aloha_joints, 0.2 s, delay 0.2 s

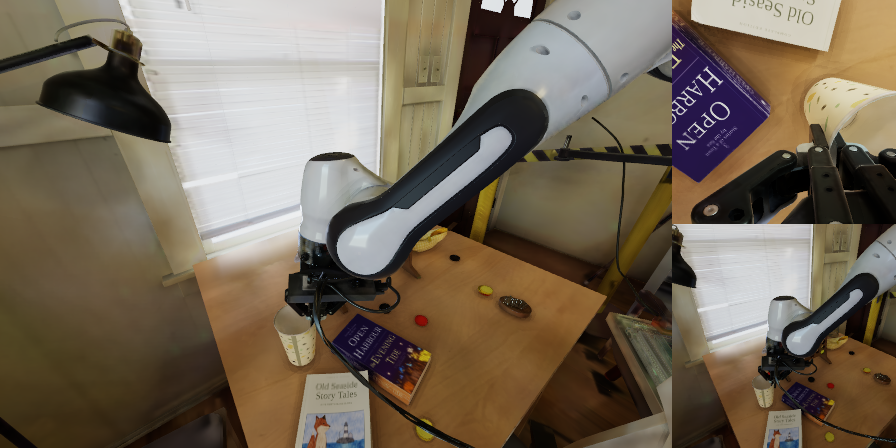R joints 4 36 5 -99 1 143 62, 695 127 105, 13 10 -99, 80 58 16, 7. Camera 469 432 532, 42 -78 -47, -89 -44 -5
[0.076, 0.620, 0.094, -1.735, 0.026, 2.497, 1.089, 0.08]

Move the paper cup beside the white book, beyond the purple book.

[0.089, 0.657, 0.082, -1.718, 0.013, 2.510, 1.103, 0.09]
